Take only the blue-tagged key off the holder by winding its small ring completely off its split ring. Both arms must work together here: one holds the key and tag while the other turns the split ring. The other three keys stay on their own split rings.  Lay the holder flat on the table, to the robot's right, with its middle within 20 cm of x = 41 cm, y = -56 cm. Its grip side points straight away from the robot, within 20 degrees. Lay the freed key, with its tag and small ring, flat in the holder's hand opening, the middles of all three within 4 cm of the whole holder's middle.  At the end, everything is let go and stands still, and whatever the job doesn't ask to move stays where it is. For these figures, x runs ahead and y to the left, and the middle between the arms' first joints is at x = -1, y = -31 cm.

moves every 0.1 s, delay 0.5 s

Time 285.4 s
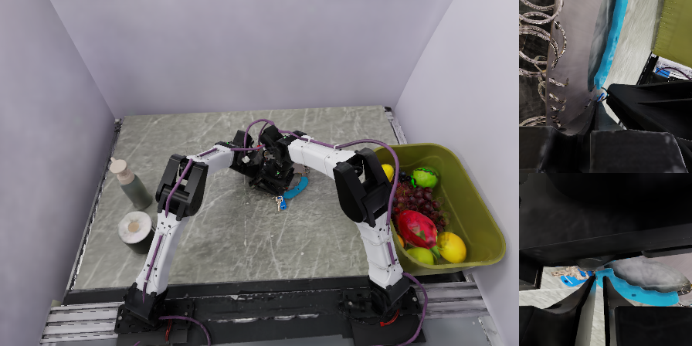C556 R512713379478597509540501592008 L509715378585550483548413487002

R501497500
R500497500
R499497499501499500500
R498497499501498500500
R497497498501497499500
R497498498501497499500
R497499498
R498498501
R498496503 L502497501
R498496503 L502497501
R498495503 L502497501
R498493503 L502497502
R498494503 L502497502
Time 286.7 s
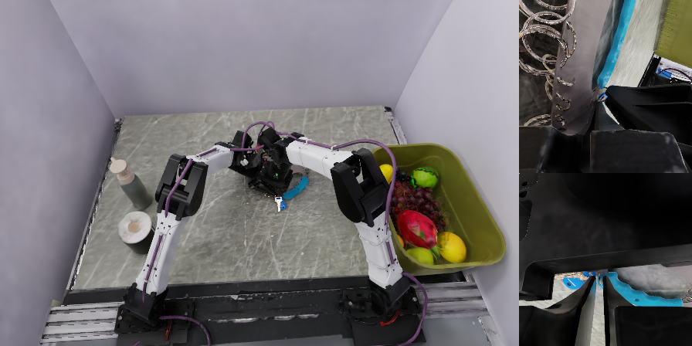C556 R511715378479597507538501592008 L509716378584551483550414488002

R498494503 L501497502
R498494503 L502497502
R499494503 L501497502
R499494503 L502497501
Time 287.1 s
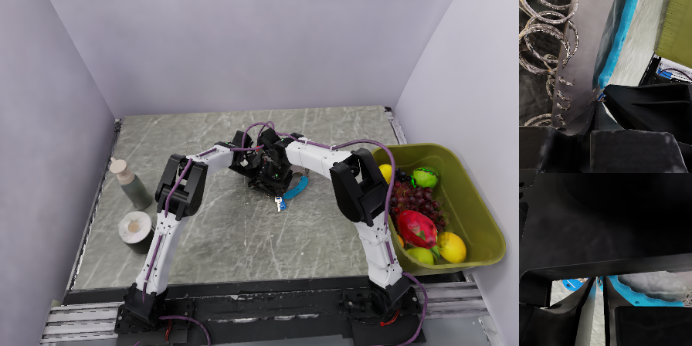C556 R511716378479597507538502592008 L509716378584551483550414488002

R499494503 L501497502
R499494503 L502497501
R499494503 L501497502
R499494502 L502497501
R499494502 L501497502
R499495501 L502497501
R499495501 L501497501
R499495501 L501498500
